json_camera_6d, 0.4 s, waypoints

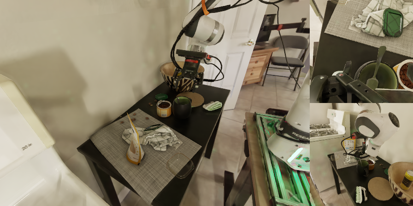R 145 -61 751, -27 96 3, -86 -26 44, 88. Camera 549, -5 -83 -55
{"arm": {"position": [0.145, -0.061, 0.751], "rotation": [-0.426, -0.095, -0.900, -0.862, -0.258, 0.435], "gripper": 0.088}}

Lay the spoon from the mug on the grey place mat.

{"arm": {"position": [0.136, -0.051, 0.754], "rotation": [-0.464, -0.116, -0.878, -0.836, -0.270, 0.477], "gripper": 0.088}}
